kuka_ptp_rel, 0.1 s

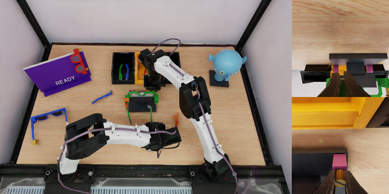R joints 32 139 124 -75 0 30, 399 -56 54, -1 -1 -100, 3 -100 1, 12. L joints -75 114 72 -37 -43 107, 210 -44 62, 70 3 -71, -4 100 1, 6. Camera -164 -6 964, 50 -1 -87, 0 -100 1

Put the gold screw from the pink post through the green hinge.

R: GRIP(0.0)
L: GRIP(0.0)
